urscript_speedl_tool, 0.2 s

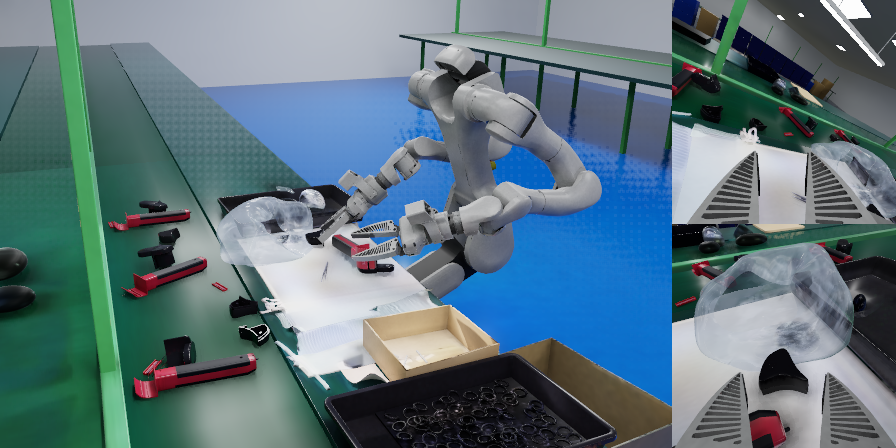R -39 769 2022, -73 68 -1, 3 5 100, 102. L 55 647 1611, -95 29 14, -3 -51 86, 61. Camera 803, 0 34 94, 100 0 0

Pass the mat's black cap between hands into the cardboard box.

speedl(in_tool([-0.009, -0.002, 0.013, 0.01, -0.01, 0.01]), a=5) # right
rq_move(35) # right
speedl(in_tool([0.000, 0.000, 0.000, 0.00, 0.00, 0.00]), a=5) # left
rq_move(123) # left
